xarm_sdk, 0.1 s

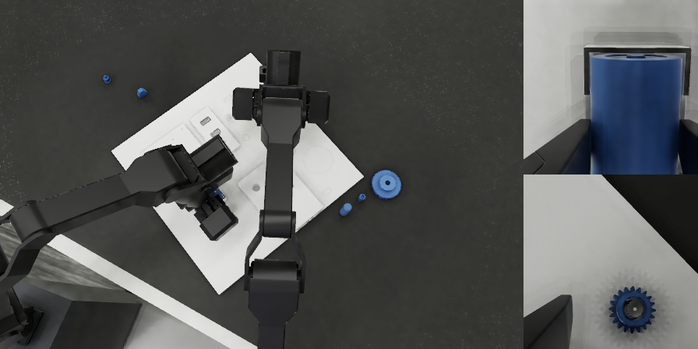R 588 -70 53, 50 15 -85, 29 -96 0, 49. L 344 4 36, 15 -9 -99, -51 -86 0, 30. Camera 185 -180 897, 27 11 -96, 34 -94 -1
right.set_servo_cartesian([587.8, -70.0, 53.2, 179.7, -31.6, 17.1])
right.set_gripper_position(487)
left.set_servo_cartesian([344.2, 3.6, 36.2, 179.8, -9.9, -30.8])
left.set_gripper_position(295)

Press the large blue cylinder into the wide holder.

right.set_servo_cartesian([586.8, -99.5, 55.4, 179.7, -31.6, 14.5])
left.set_servo_cartesian([344.3, 3.6, 33.7, 179.7, -9.9, -31.0])
left.set_gripper_position(233)
